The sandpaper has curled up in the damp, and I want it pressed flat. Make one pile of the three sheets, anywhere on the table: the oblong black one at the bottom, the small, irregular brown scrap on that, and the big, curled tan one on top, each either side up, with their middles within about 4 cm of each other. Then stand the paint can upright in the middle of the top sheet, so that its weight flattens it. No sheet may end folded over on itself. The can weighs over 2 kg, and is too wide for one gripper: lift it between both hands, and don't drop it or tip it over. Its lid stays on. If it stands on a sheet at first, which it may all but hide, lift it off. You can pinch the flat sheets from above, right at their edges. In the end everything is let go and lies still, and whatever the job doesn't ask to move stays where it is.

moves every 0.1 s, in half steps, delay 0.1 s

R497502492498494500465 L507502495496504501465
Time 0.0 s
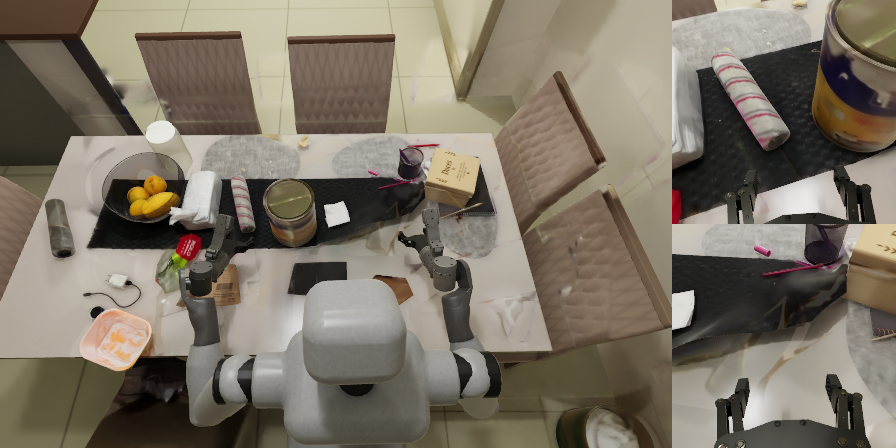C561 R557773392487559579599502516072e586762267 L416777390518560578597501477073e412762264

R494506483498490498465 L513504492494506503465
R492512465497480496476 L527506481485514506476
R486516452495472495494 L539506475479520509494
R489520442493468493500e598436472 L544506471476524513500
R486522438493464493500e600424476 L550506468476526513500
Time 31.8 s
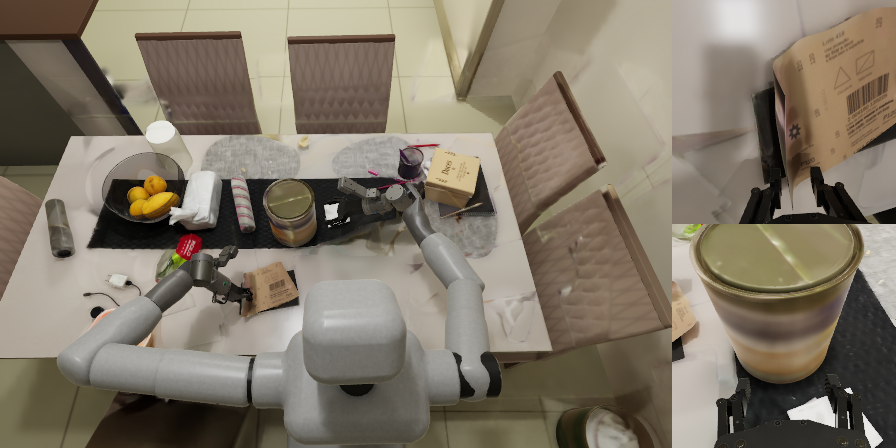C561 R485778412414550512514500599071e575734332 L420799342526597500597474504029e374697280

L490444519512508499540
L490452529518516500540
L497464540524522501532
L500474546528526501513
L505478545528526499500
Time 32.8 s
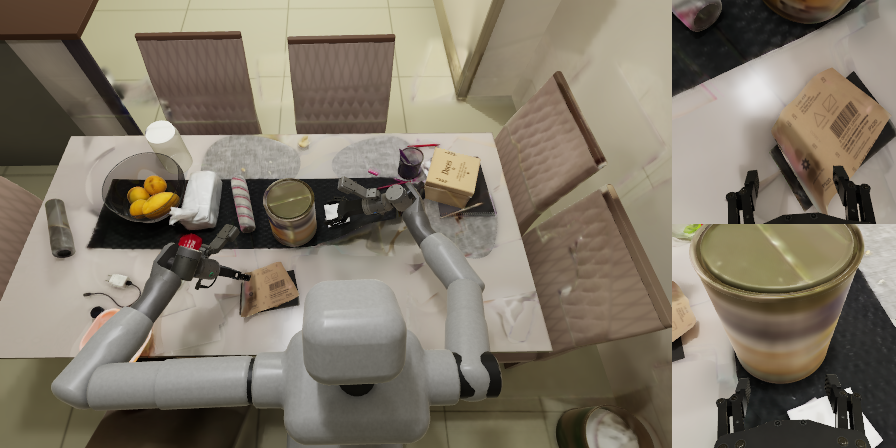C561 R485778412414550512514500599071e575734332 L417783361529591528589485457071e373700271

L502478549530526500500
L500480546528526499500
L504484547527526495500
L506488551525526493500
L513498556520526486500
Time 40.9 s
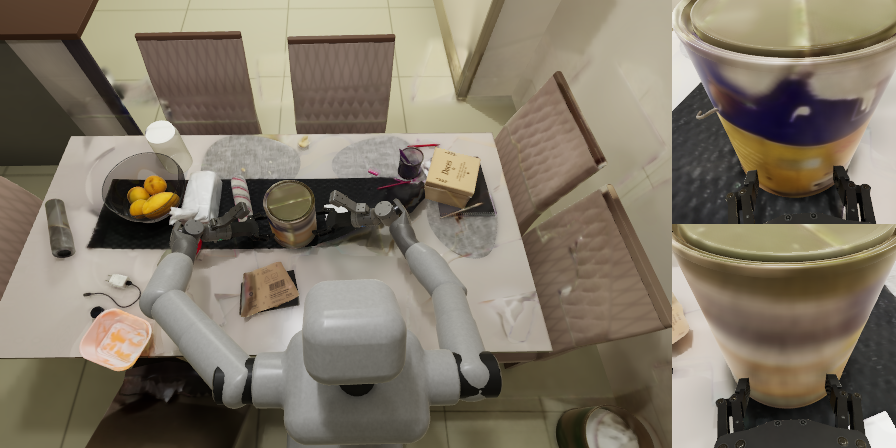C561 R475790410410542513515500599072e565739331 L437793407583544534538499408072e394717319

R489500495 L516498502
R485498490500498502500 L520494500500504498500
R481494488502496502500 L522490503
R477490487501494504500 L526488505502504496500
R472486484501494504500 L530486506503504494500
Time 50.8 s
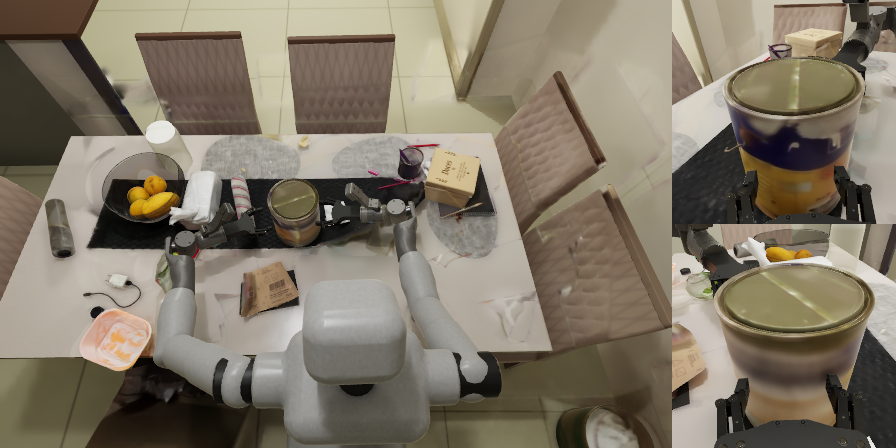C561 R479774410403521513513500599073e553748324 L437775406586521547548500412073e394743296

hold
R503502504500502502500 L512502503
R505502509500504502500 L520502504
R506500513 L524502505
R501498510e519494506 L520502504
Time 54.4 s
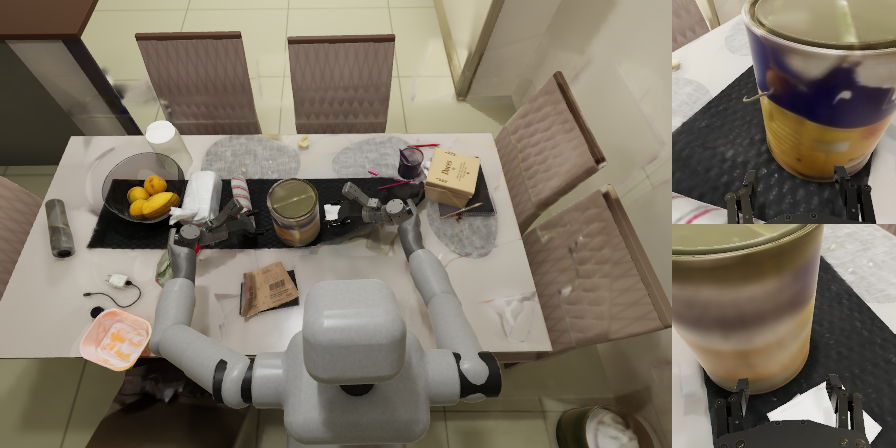C561 R487790420415544528532502595073e563745326 L430792414574545550556500417073e394737304

R509518556497524490500 L480518564495486509500
R507514541497518492500 L485510555495488505500
R499504540499516496500 L498500552498490502500
R495498544500518500500 L502498553500490500500
R493496537502516500500 L506496549502492500500
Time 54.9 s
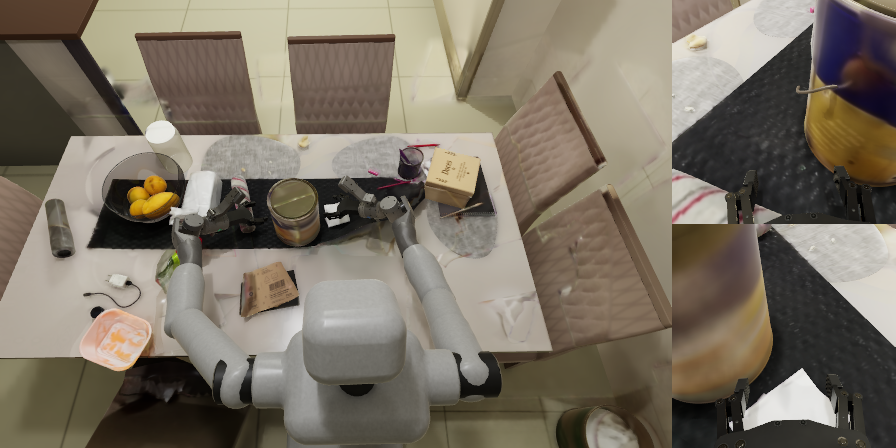C561 R487793430423550539546501589073e559742328 L427795425567550555564499423073e400736313

R492496529502514500500e493488509 L507496539502492500500
R491496523500512500500e495488509 L512494534502494500500
R494502517500508496500 L513496526500496500500
R496500516500508500500 L509496521500496500500
R493498511 L506498517
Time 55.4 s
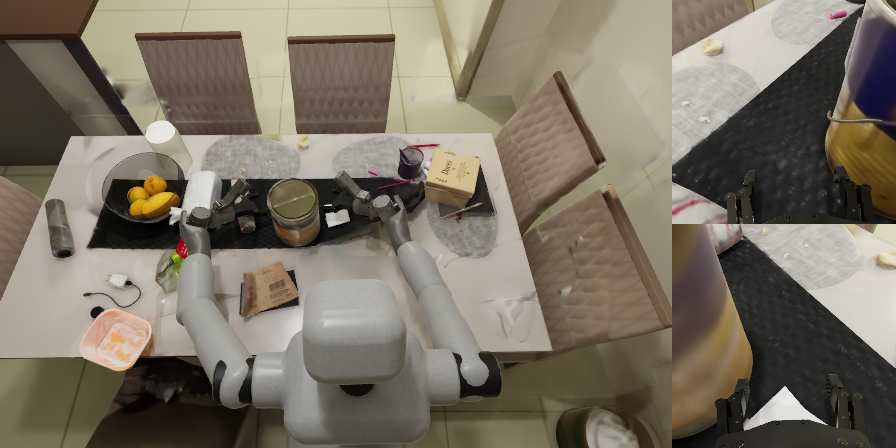C561 R485793436427550548555501583073e556740330 L429794433564550558568499426073e406735320

R493498509500506500500 L510498513502496500500
R493494511502506500500 L512496514
R489494509502506500500 L515498508500498500500
R493498505 L509500507
R498498504 L507498505
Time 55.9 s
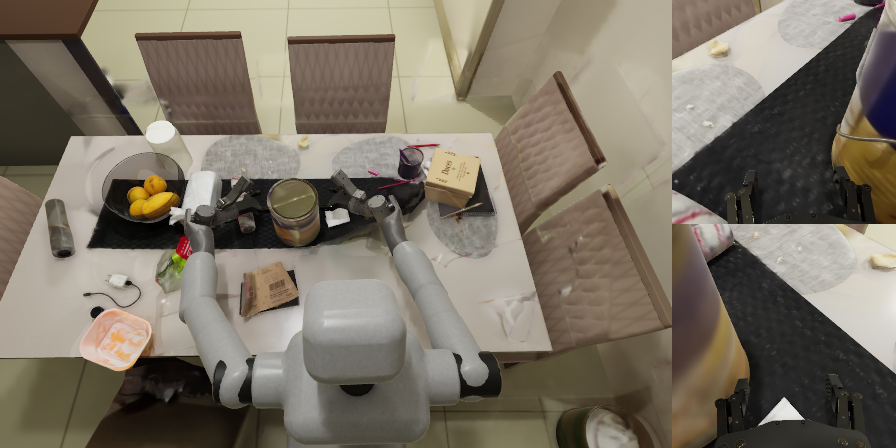C561 R482793438430550551559501581073e554740330 L431794436562550560570500428073e407735321

R501498504 L504500502
R503498504
R503496504
R503496504
R502496502
hold
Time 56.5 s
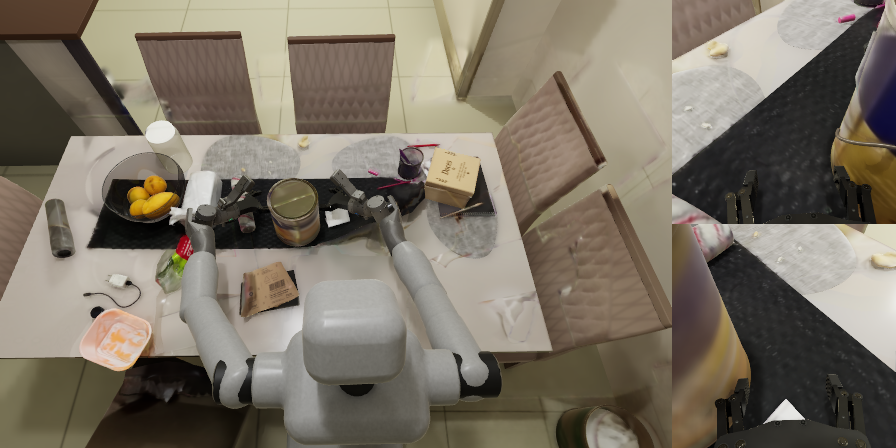C561 R482793438430550551559501581073e553740330 L431794436562550560570500428073e408735321

hold
R504504500
hold
hold
hold
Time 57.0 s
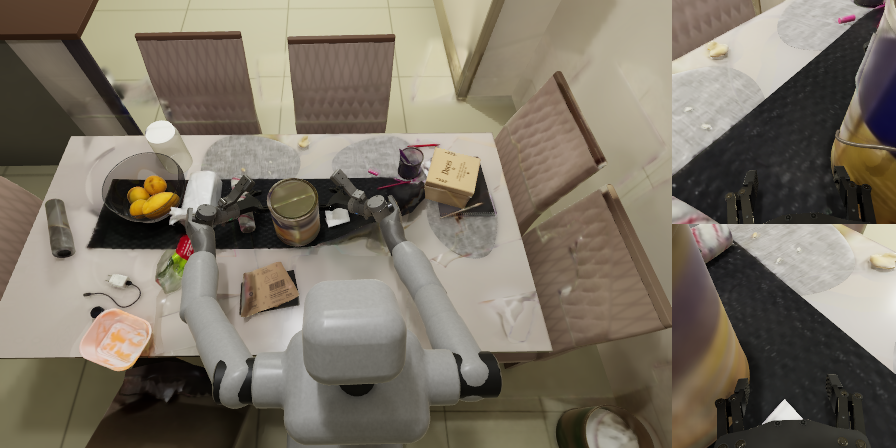C561 R483793438430550551559501581073e553740330 L432794437562550560570500428073e408735321

hold
R496498498 L504500499
R493498493 L509500495
R489502491 L511504491
R491504491 L511508489
R489504491 L518508488498502498500
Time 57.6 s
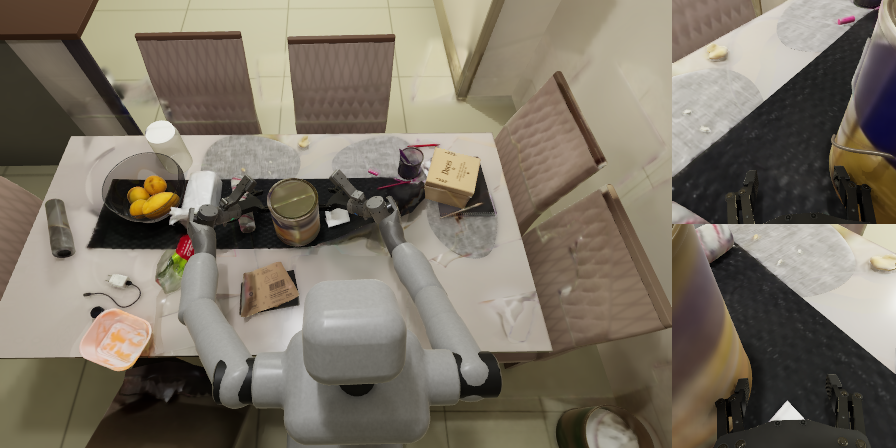C561 R482792438430549552560500580072e554741329 L433794436561550561570501429072e407736320

R487504488498498502500 L522510487496506498500
R486504486 L526510483496508498500
R484502482498496502500e512502499 L532510482496508498500
R487502476e521508495 L535508476498506498500
R490502470500494498500 L540510469497508496500
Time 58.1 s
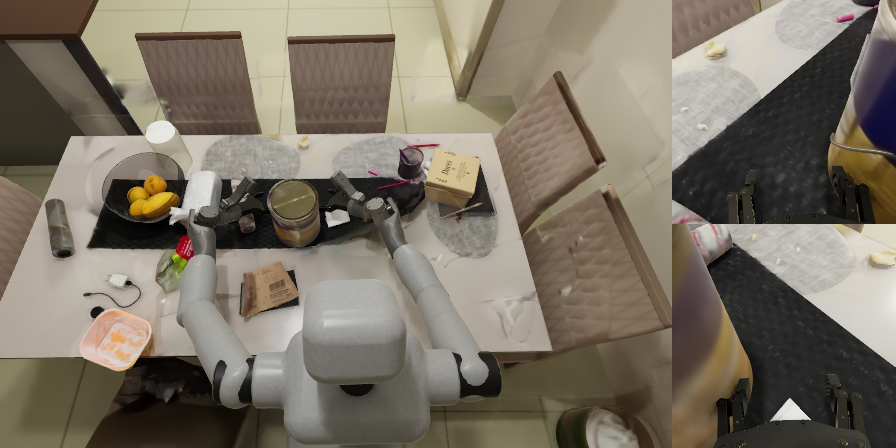C561 R482793437430549552561502579071e556743328 L433794435561551561570500429069e405737318

R493502463 L546510457497510496500
R497504457 L553512450497510496500
R504506452 L564514439497512496500
R508504451 L575518431495514495500
R514502451 L590522420493514493505
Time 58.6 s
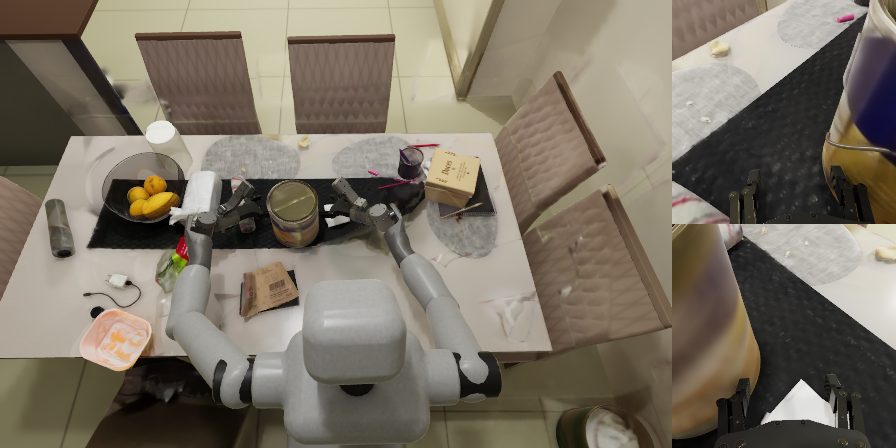C561 R484793429430550552560501580071e563748323 L431793431559550563572502431067e400739311

R520500454 L603524414493514493505
R500500500 L500500500500500500500
R500500500 L500500500500500500500
R497492496 L512502501
R501502490 L508506499
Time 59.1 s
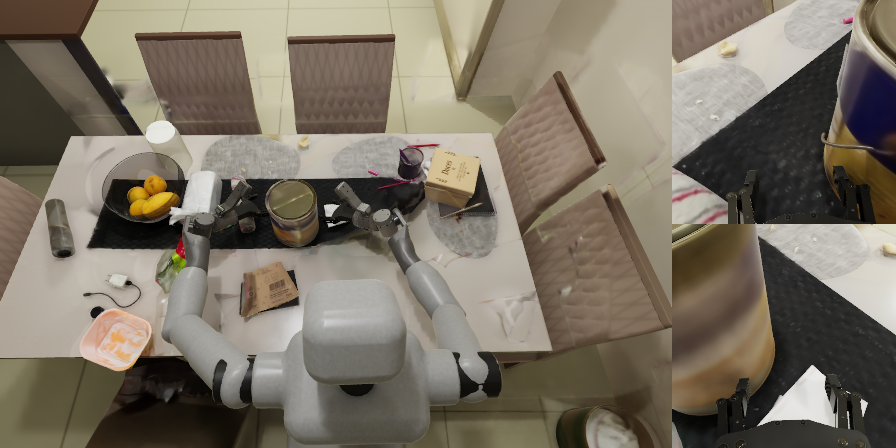C561 R486792424429549550559502581071e567751319 L429792431558550565574503433071e399738309

R500504498 L506502501e503500504
L504498500
L504498500
L504498499
L504498499
L504498499
R505492495502496502500 L495492493500506498500
R509482489503492504500 L487488490500510496500
R512468481507484509500 L474474479503514494500
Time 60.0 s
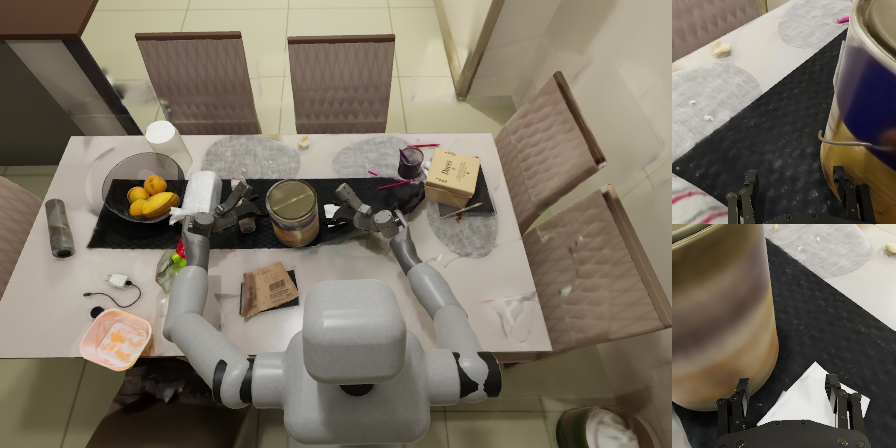C561 R487791423428548549557502582071e569752318 L430792430561549562571501430071e399738310

R511456477510478515500 L463462469503518490500
R507452477512476520500 L467450454508520487500
R501452478511474522500 L476440447512520485500
R495454477509474523500 L497450439512520485500
R494454481509474523500 L512460439510518485500
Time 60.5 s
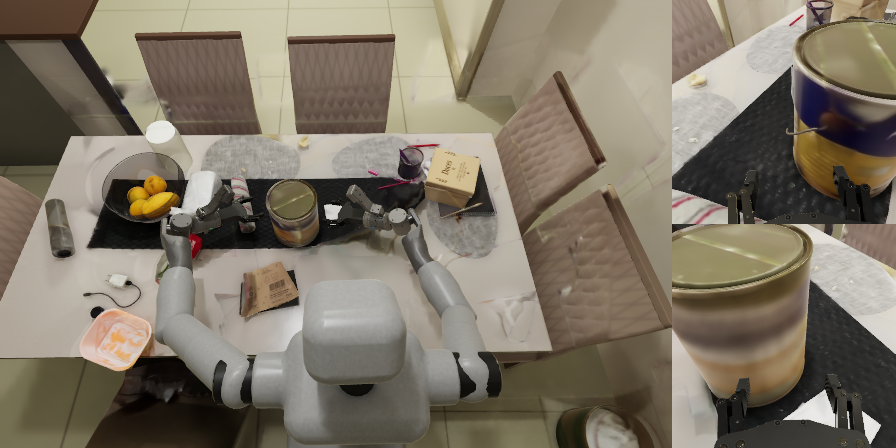C561 R487780416412531535537502593071e573750318 L427779419577537552556499417071e395735308

R490466485508480519500 L523478448505516489500
R489478493504486513500 L519490464503512492500
R489486493503490510500 L517494476503508494500
R491488495503492508500 L510496481502504496500e485488488
R491490495501494508500 L508496483502504498500e485486490
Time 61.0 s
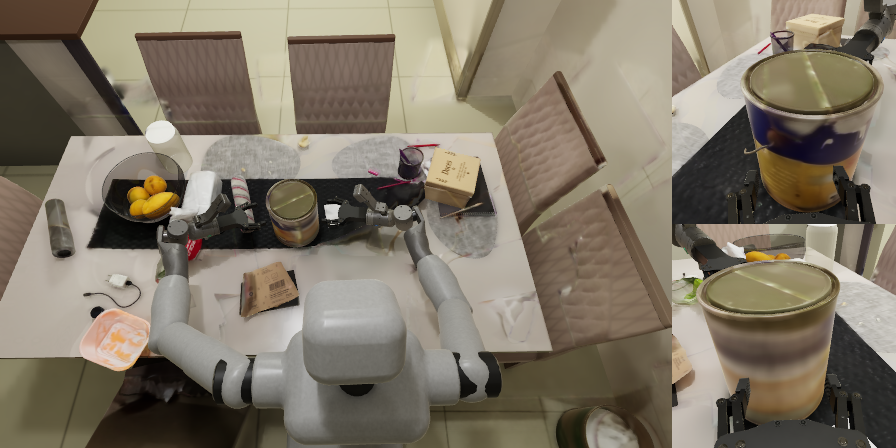C561 R484774412404517522523501597071e570747322 L432774409586527544546499411071e392736303

R494492499501496506500 L501504488
R494492499501496504500 L505498493500502498500
R494492497501496504500 L503498490500502496500
R492492497501494506500 L505500489500504498500
R492494497501494506500 L505498489502504498500e490488497
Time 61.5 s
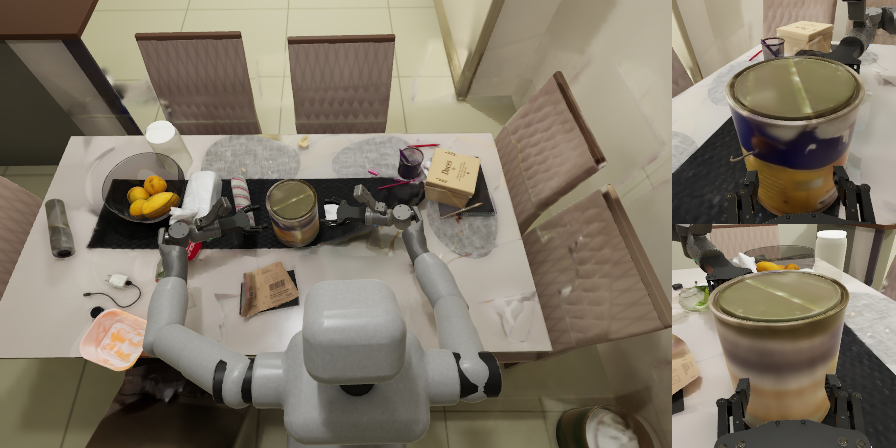C561 R483773411402513518518501598071e568746324 L435773406588525541543499410071e390734301

R496494500 L503498494e490486497
R498494500 L496504498
Re507494505 L496500501
Re507494505 L496498503
R502504500 L496500503
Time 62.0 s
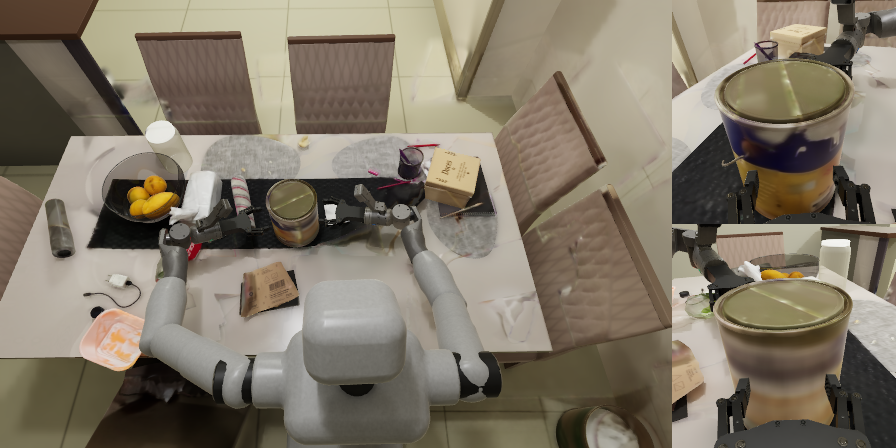C561 R482772411402510517517501599071e567745325 L436773404589524539541500409071e389733301

L496500503
L496500501
hold
hold
hold
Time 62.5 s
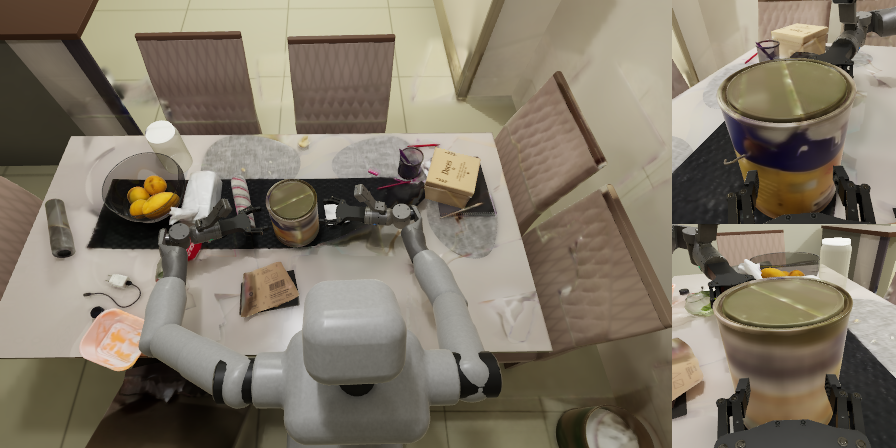C561 R482772411402510516517501599071e567745326 L436773405588524540541500409071e389733301

hold
hold
Re477514489
Re460522485
R498492502497502506500
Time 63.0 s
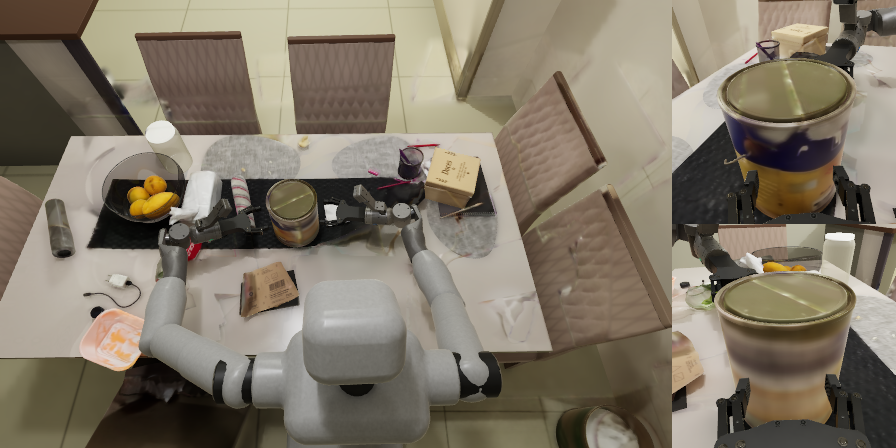C561 R482772411402512516516499599071e565745325 L435773405588524540541500409071e389733301

R500496502
R499502496
R499506494
R499502496
R498500498
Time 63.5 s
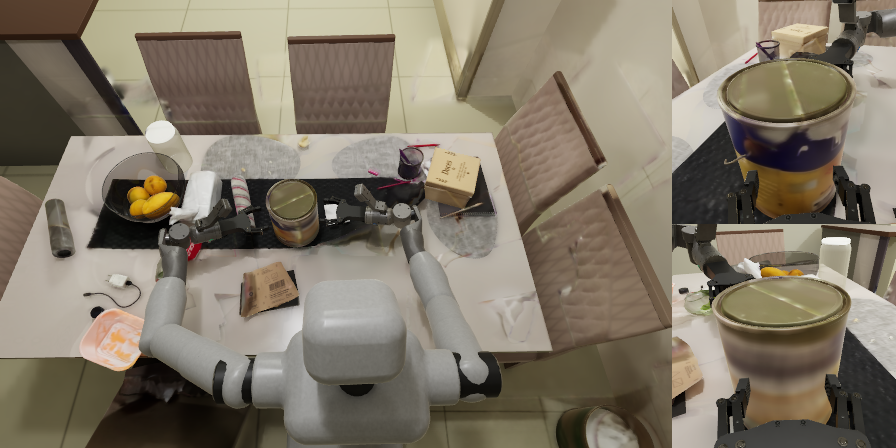C561 R482772411402511516517500599071e563747324 L435773405588524540541500409071e389733301

hold
hold
hold
hold
R492500497500500502500 L505500507
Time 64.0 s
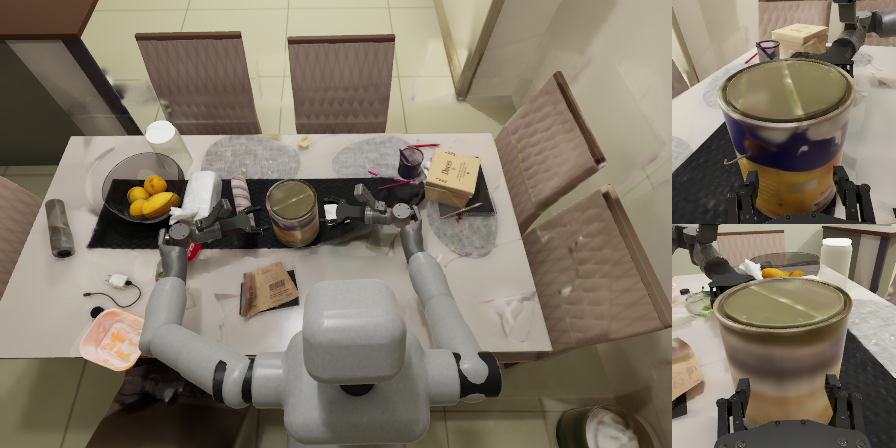C561 R482771411402510516516501599071e562747324 L435773405588524540541500409071e390733301

R486500498500500504500 L512498516498498500500
R482500500 L518498514
R483498504 L519500508
R485494504 L517502506
R485496504e509492509 L517502506
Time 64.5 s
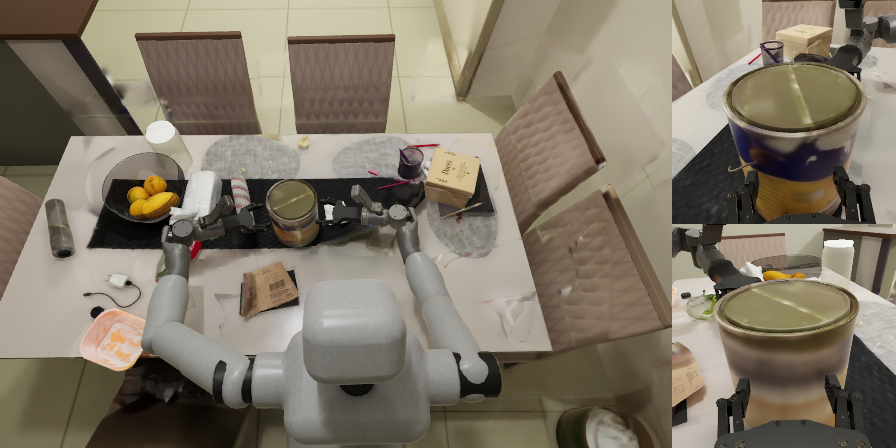C561 R479772411402509516516502599071e560747325 L438773407588524541543500410071e390733302

R488498502e511490509 L514502504e498490504
R492506501 L512502501e496490503
R494500501 L510502499
R492496499 L510498499
R490494497502498502500 L512496499502502498500
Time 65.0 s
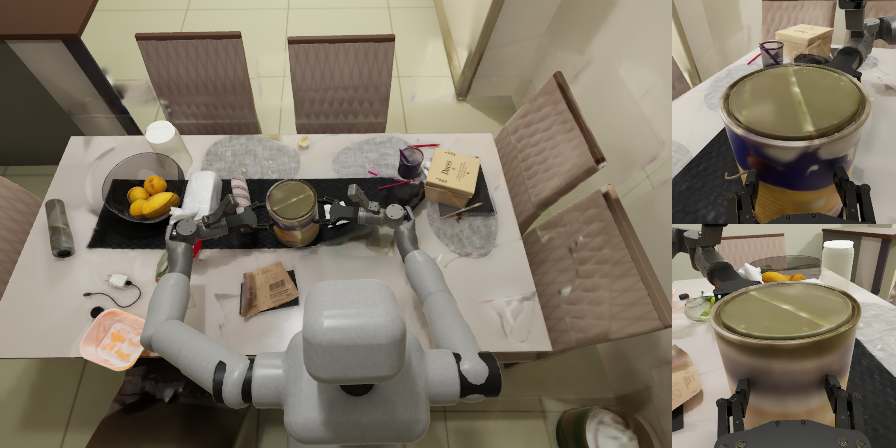C561 R477772411402509516517502599071e561745326 L440773408588525541543499410072e390732303

R489492495 L516496498
R489492495e508496503 L514496498
R491492495e510496503 L514496498
R491494493 L510498499
R491494493 L510498499
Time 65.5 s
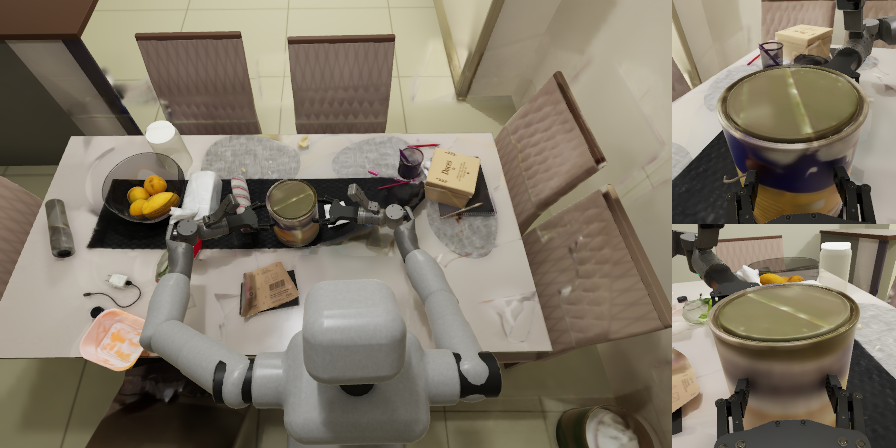C561 R476772412402508517517502598073e561744327 L441773408588525541543499410072e390732303

R491494493 L510498499
R491494493 L510498499
R491494493 L510498499
R491494493 L510498499
R491494493 L510498499
R491494493 L510498499
R491494493 L510498499
R491494493 L510498499
R491494493 L510498499
R485488492504496500493 L514494500502504498494
R481484492504496502493 L520490500502504496494
R477480489506494503494 L524488501502504496495
R471476486505494505495 L530484500504506497500
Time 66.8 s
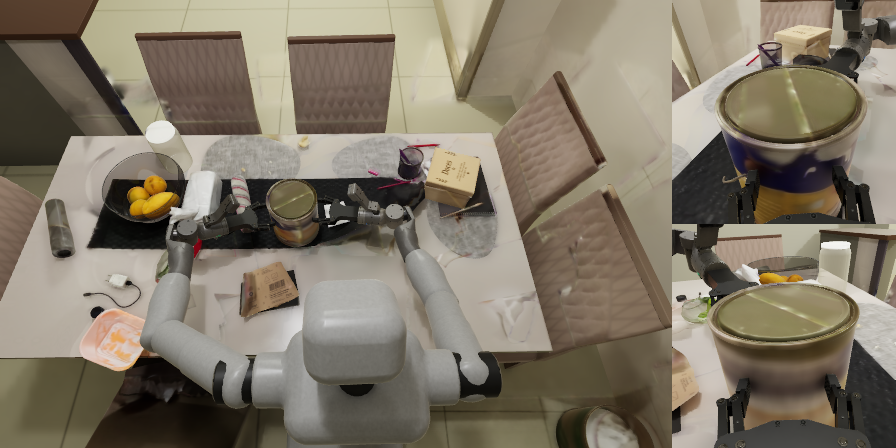C561 R476772412402508517518502598070e562744327 L441773408588524541542499409070e390732303

R466470484505492505500 L536480500505506495500
R462464481507492507500 L540474501505508493500
R458456481507490507506e497490508 L546468500507510493506
R452448478507488509500e499488510 L550462500507510491500e502492512
R453444476509488507500 L553456496507510491500e499488510
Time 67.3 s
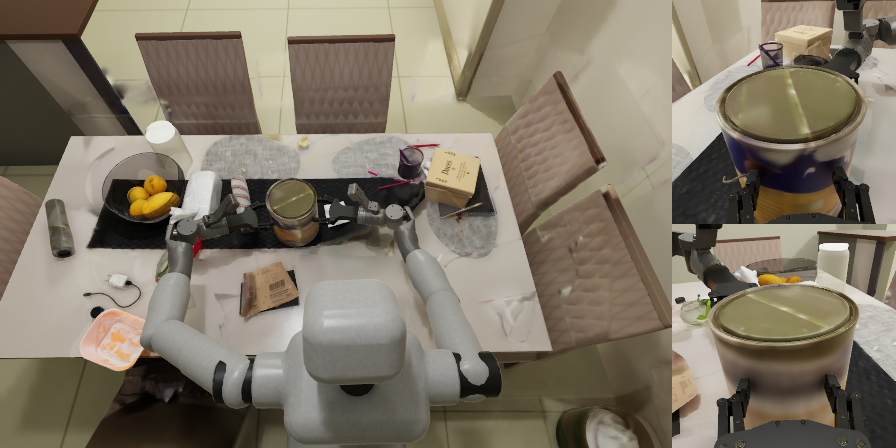C561 R476771412402508518518502598070e562744327 L441772408588524541543499409070e390732303

R451440472509488507500 L553452494509512493500
R451440470509488507500 L551448494509512493500
R453440470507488507500 L553446492507512493500
R452438464507488507500 L550446486505512493500
R453438460507486507500 L549444482507512491500
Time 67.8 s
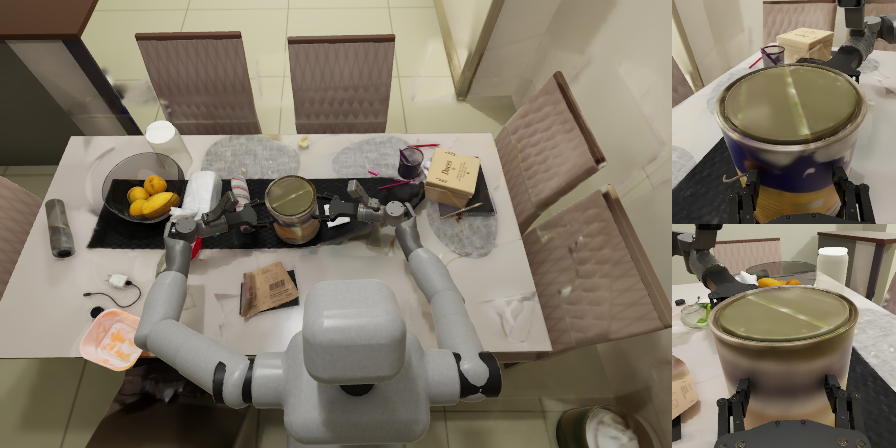C561 R476767412402508518518501598070e565744327 L440769409588525542543500410070e388729303

R450438449507486509500e513504494 L546444473507512491500
R447440441507486509500e518508488 L543446465507510491500
R500500500500500500500 L500500500500500500500
R500500500500500500500 L500500500500500500500
R495500493 L506492501
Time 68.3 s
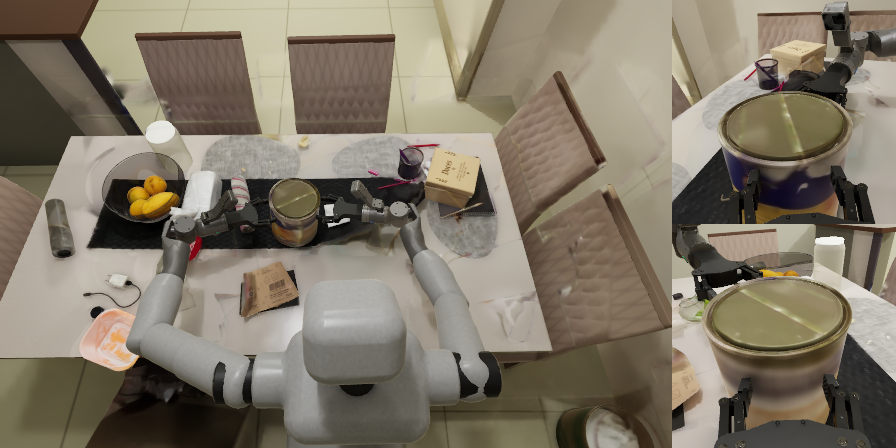C561 R479768412402511519519503598067e568745325 L442763406589522541542500409067e386727300

R510514499 L515486492
L504500497500502500514
L502500496
L502502496500500500496
L500502498500500500495
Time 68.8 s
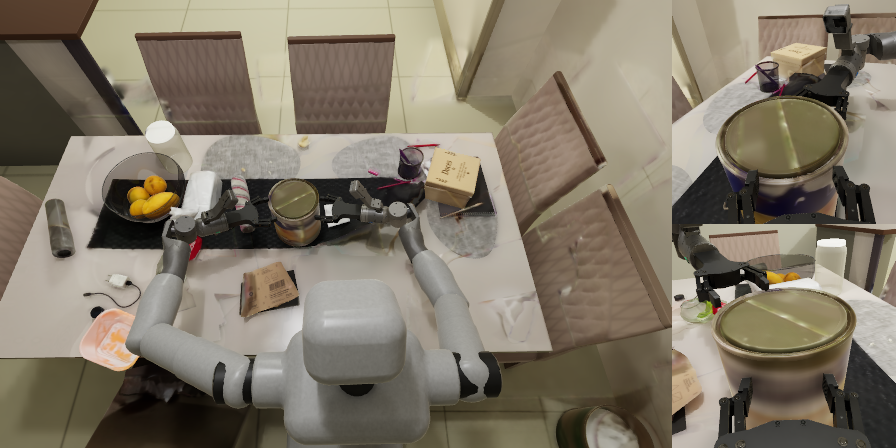C561 R479768412402511519519503598067e568745325 L444761406589521541541501409070e386727300

hold
hold
hold
hold
R504502500500500500514 L494502497500500500506
R508504499500500500505 L484504496500500500506
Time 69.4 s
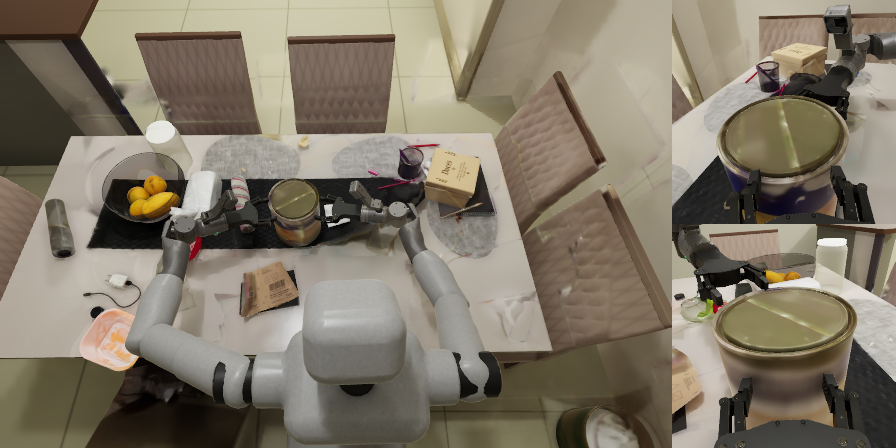C561 R479768412402512519519503598067e568745325 L443761406589521540541501409067e386727300

R510508499502498502500 L478520499498500502500
R508512499 L475532505
R504508500 L485524506
R500502500502498502500 L489520507498498502500
R498502500 L491520507498498504500
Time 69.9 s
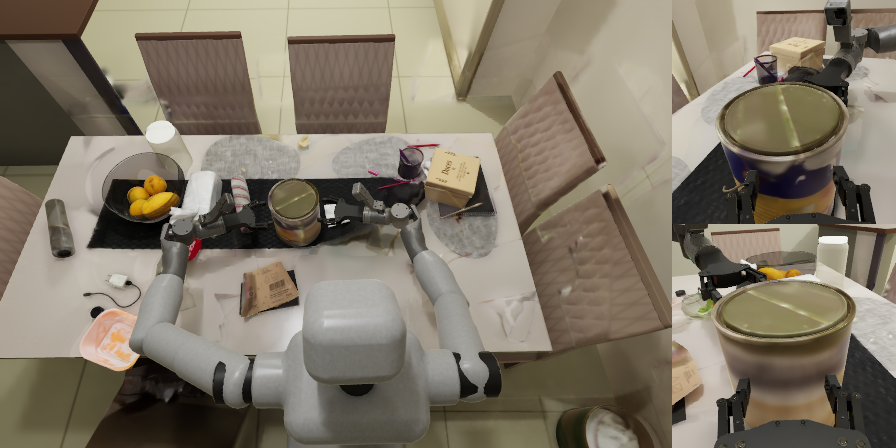C561 R481771411402511518518502598071e568745325 L441766405589522539540500409071e387728301

R498502502501498504500 L493520507
R498502500 L495516507
L493516507500498502500
Re505492507 L493510505e497490506
Re505490507 L495508505e497490506
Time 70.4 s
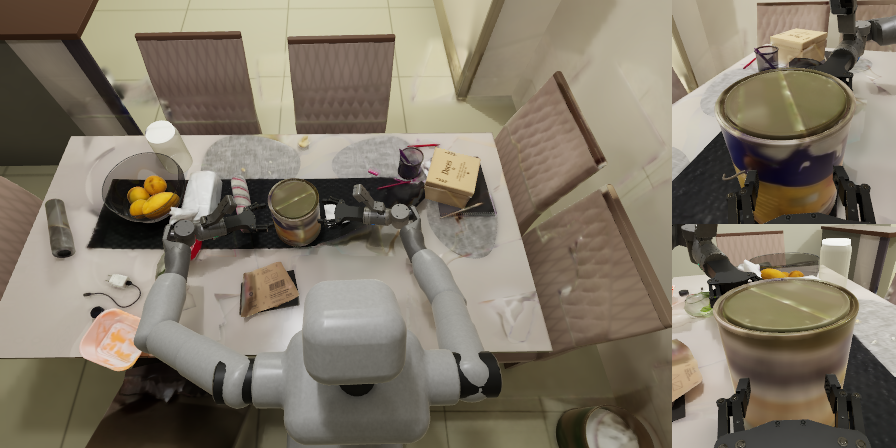C561 R481771411402509517517501599071e566744326 L440771406589523539541499409071e388730303

R502504500 L495512505
L495512507
L497506506
L496502503
L496498503
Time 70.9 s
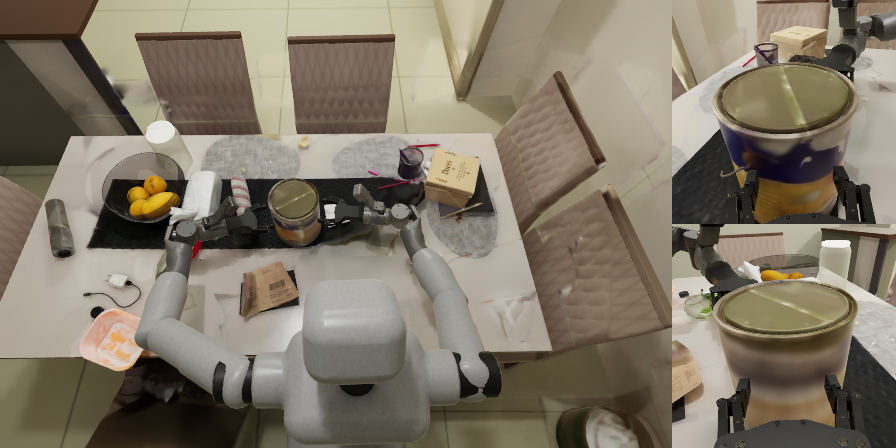C561 R481771411402509516517501599071e567743327 L440773406589524539541499409071e389729304

L496498503
L494500503
L494500503
L496498503
L496498503
hold
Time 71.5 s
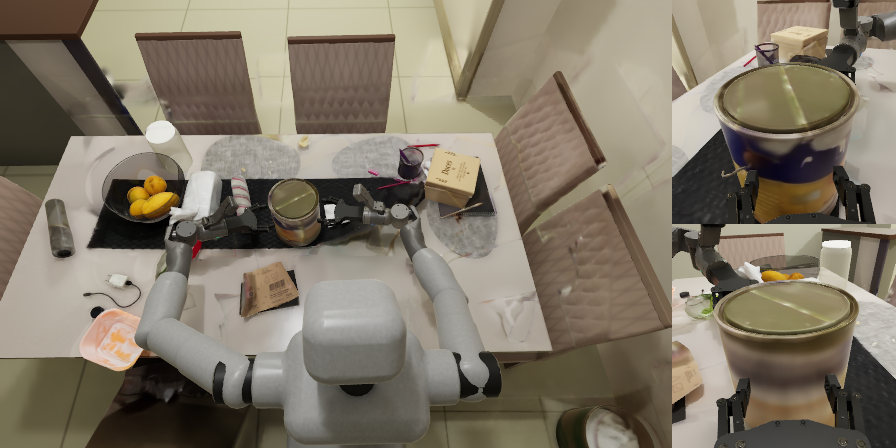C561 R481771411402509516517501599071e567743327 L440773407589524540541500409071e389729304

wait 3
R494500501502498502500 L505500507498498502500
R487498504 L509500511
R486496502 L509500505
R488496501 L512502503
R488500499 L514502504
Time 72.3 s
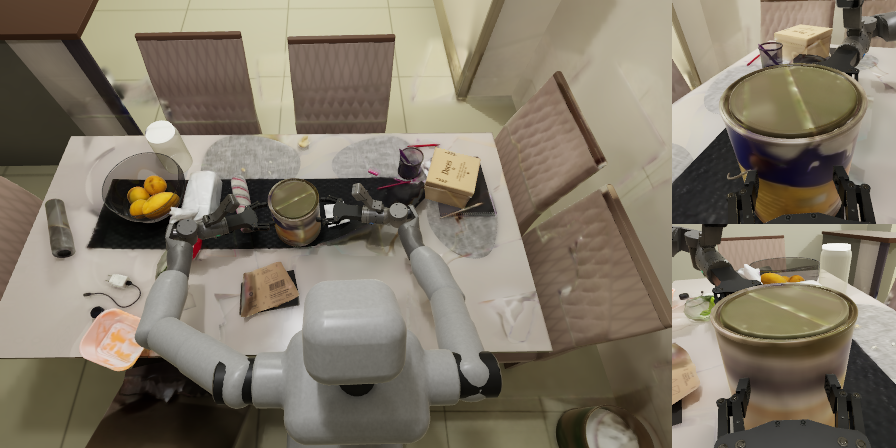C561 R479771412402508516516500599071e565742329 L441772408588525541542500409071e389729304

R484498496 L516500502
R486498496 L516500500
R487496494 L516498498
R485494490502496502500 L518496498500502498500
R485494490e499494506 L516496498
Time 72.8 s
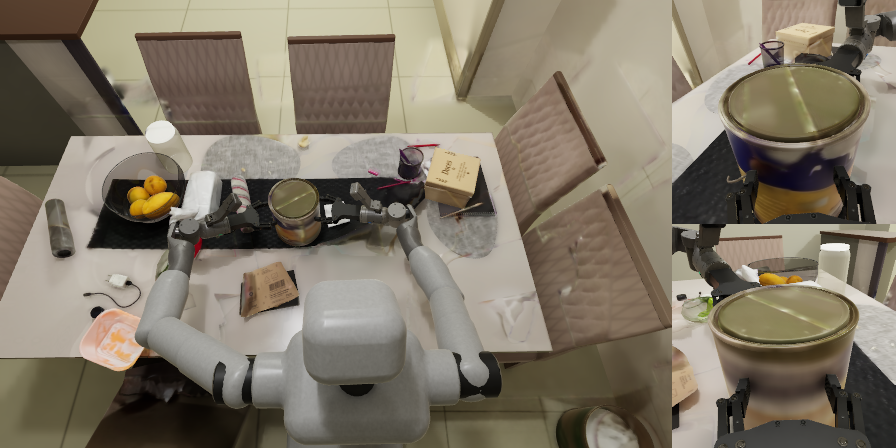C561 R478771413402508517517500599071e564742329 L442772409587526541543500410072e389729305

R487496490e501494506 L514498498
R487496490 L514498498
R487496490 L514498498
R487496490 L514498498
R487496490 L514498498
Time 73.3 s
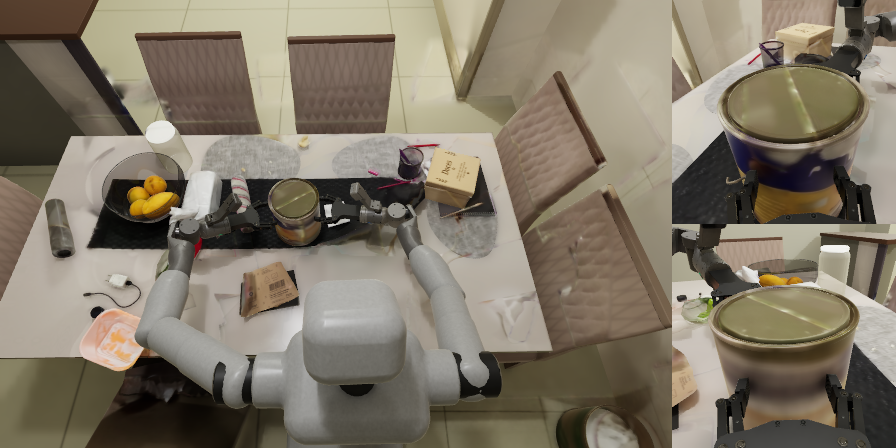C561 R478771413402507517517500599072e565741329 L442772409588525541543500410073e389729304

R487496490 L512498498
R487496490 L512498498
R487496490 L512498498
R487496490 L512498499
R487496490 L512498499
R487496490 L510498499
R487496490 L510498499
R487496490 L512498499
R487496490 L512498499
R487496490 L510498499
R487496490 L510498499
R485490490500496500493 L516494498500504496493
R481486490502496502493 L520490498500504496493
R479484489502494502494 L520488500502504496494
R477484487501494504495 L524488499
R468474484503492504500 L532482500505506495500
R460466481505492507500 L540474499505508495500
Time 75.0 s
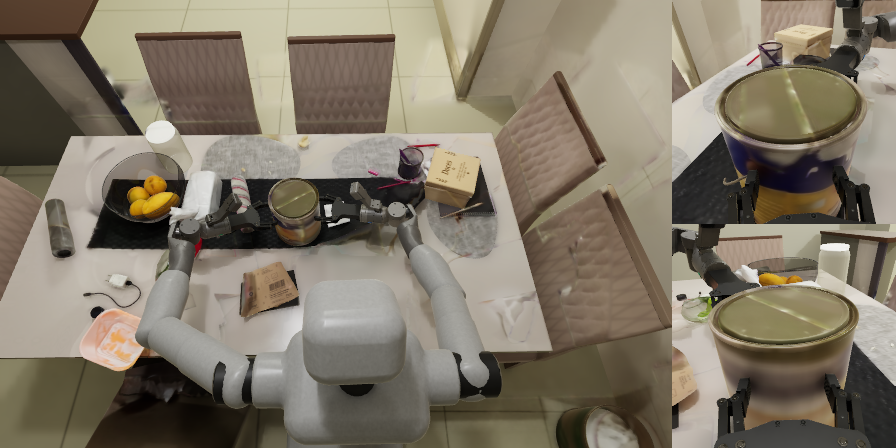C561 R478771413402508517517500599070e565741330 L442772409588525541542499409071e389729305

R454460478505490509506 L548468500507508493506
R449452474507488509500 L555462499507510491500
R446442465507488509500 L556452491507512491500
R443432457507486509500 L555444483505512491500
R500500500500500500500 L500500500500500500500
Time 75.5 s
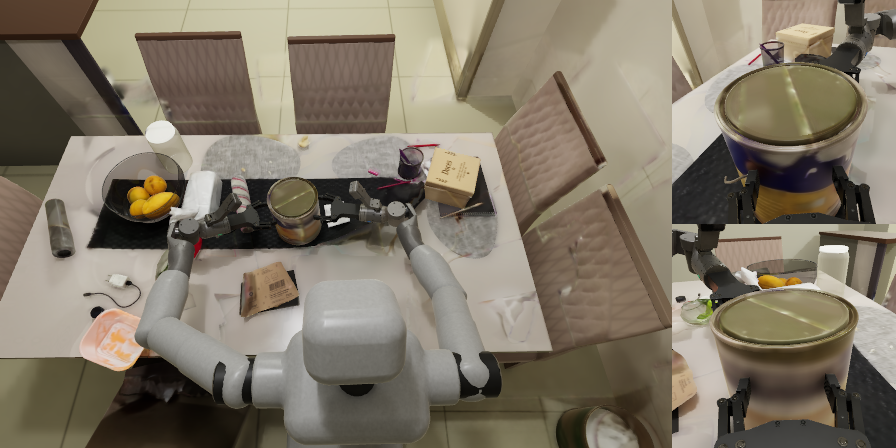C561 R477768413402508517517500599070e565741329 L441772409587526542543500410070e389729304

R500500500500500500500 L500500500
R490496501 L501504504
R484486496
R488492497e492498503 L504504500e503502504
R491492495 L506502501
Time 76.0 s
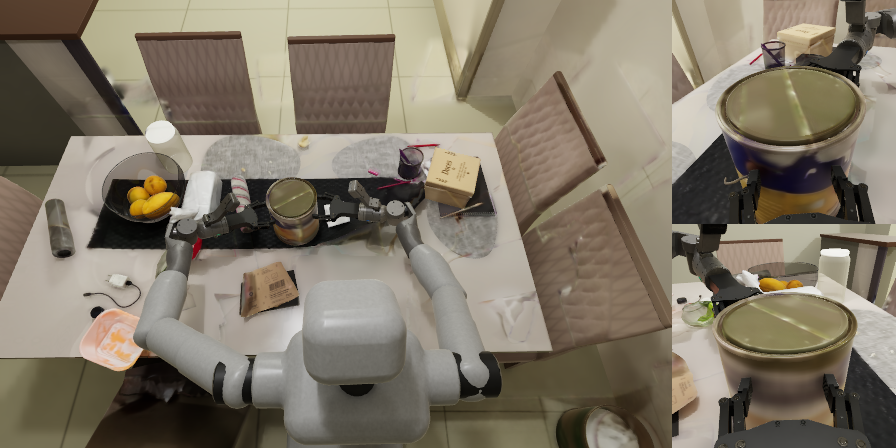C561 R477768413402507517517500599067e565741329 L440772409587525542543500410068e388728304

R491492495 L506502501
R495496493500498500514 L500500500500502498514
R501498494498496500505 L494498497498504498505
R501498494 L496498498
R502500500 L494498501
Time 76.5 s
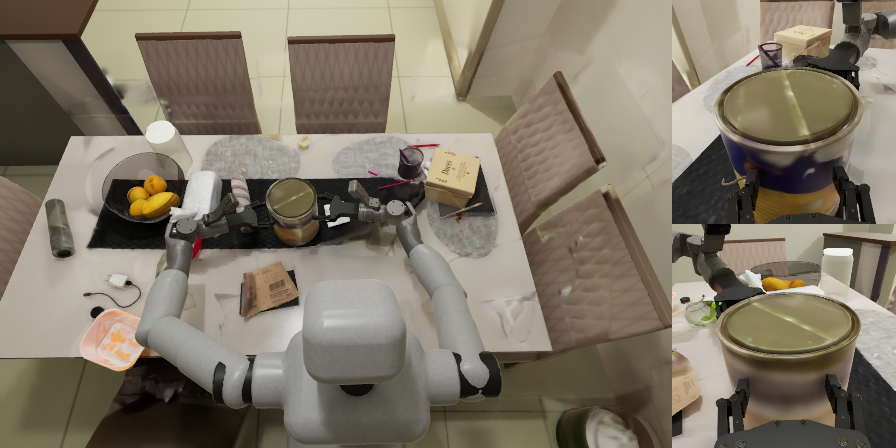C561 R477768412401508515515500599072e565741329 L440771409588525540542499409071e389729305

R504504500 L494498501
R502504500 L494500501
hold
hold
hold
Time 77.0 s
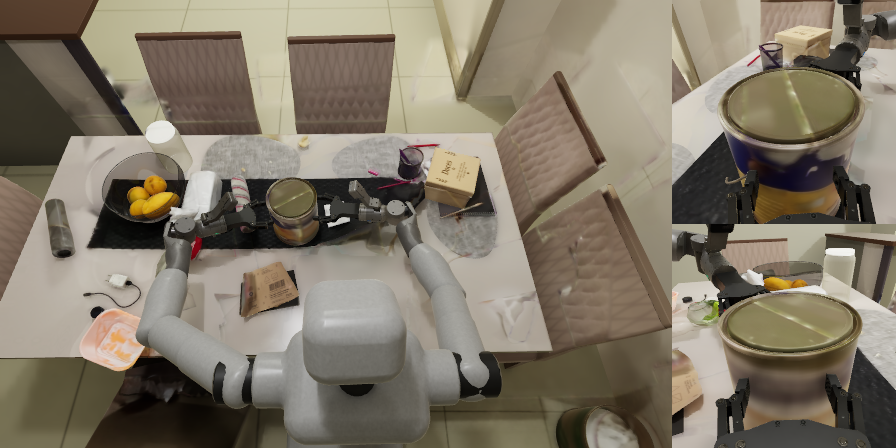C561 R477768412401508515515500599072e565740330 L439771409588525540542499409071e390729305

Le511528493
Le524550489
hold
hold
L499512494
L499514494
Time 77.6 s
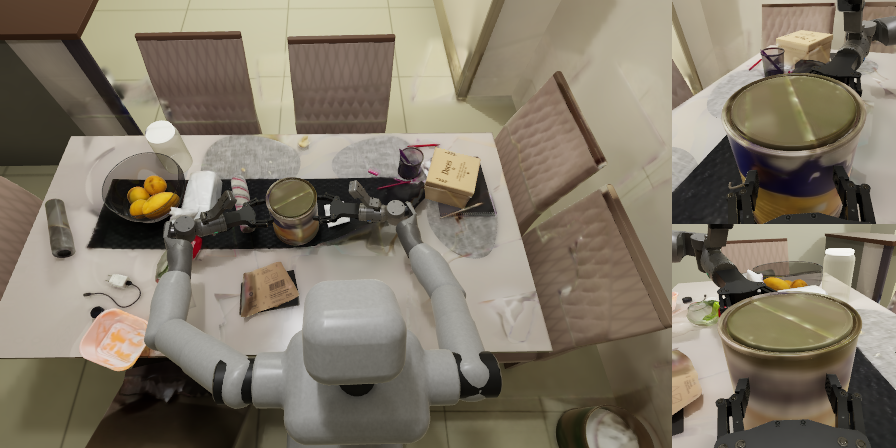C561 R477768412401507515515500599072e565740330 L439770410588524541542500409071e392733305

L501510494
L502506496
L500504498
hold
hold
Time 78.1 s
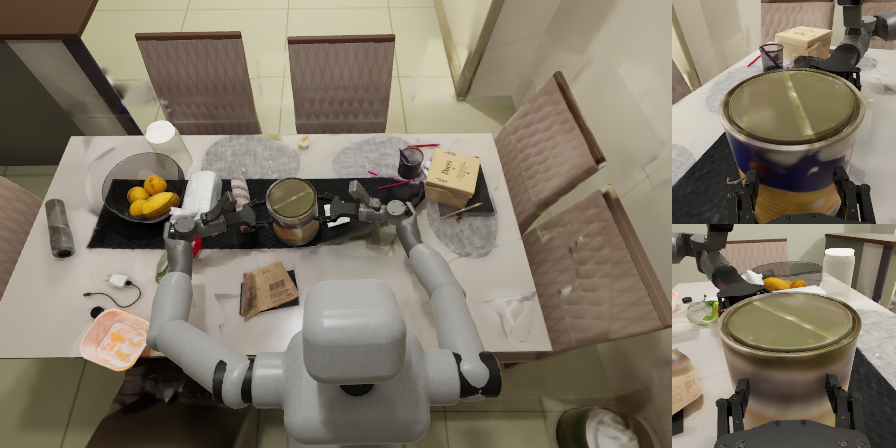C561 R477768412401507515515500599072e564741330 L439771409588525540542499409071e392734304

Re479518487
Re456530478
R499490506497504506500
R500490504497504506500
R497500494
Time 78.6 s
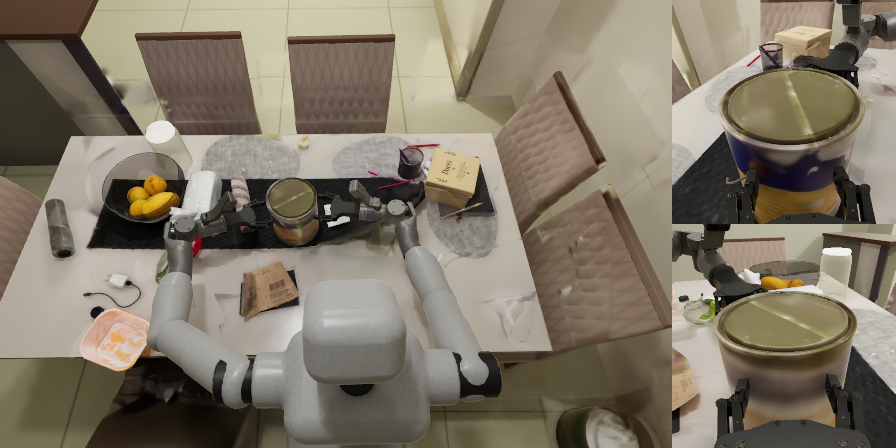C561 R478767413402507516516499599072e560743328 L439771409588525540542499409071e392735304

R494510487
R493508491
R497504496
hold
hold
